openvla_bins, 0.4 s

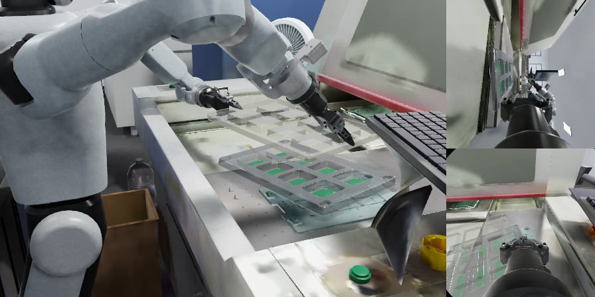R 285 -13 949, 69 59 43, 25 36 -90, 0. L 50 -108 1253, 52 32 -79, -1 -93 -38, 20. Camera 555, -1 -93 -37

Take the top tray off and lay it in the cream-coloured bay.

128 128 128 128 128 128 1 126 123 135 130 116 123 0
